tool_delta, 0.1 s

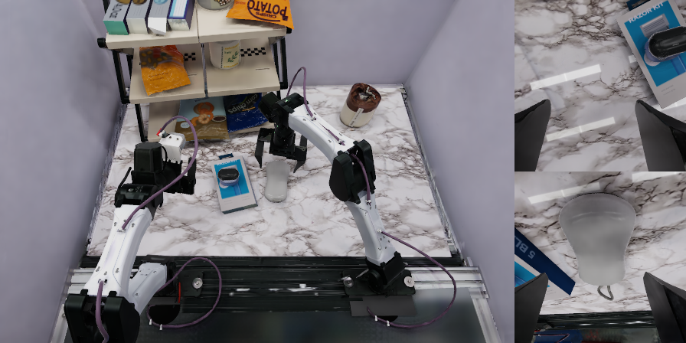R 79 886 544, -2 100 3, 99 2 -15, 104. L -219 803 450, 17 65 74, 98 -1 -22, 87. Camera 959, 1 86 50, 100 -1 0

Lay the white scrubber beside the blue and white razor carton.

R493551461496511498501 L500500500500500500501
